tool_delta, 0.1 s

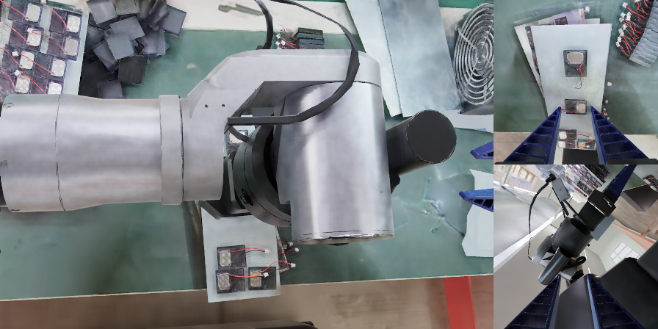R 308 486 66, -100 0 -4, 3 57 -82, 37. L 153 681 59, 0 100 1, 99 0 10, 42. Camera 727, 22 97 14, 97 -22 0

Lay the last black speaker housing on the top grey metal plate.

R500500500500500500501 L500496477499500500500
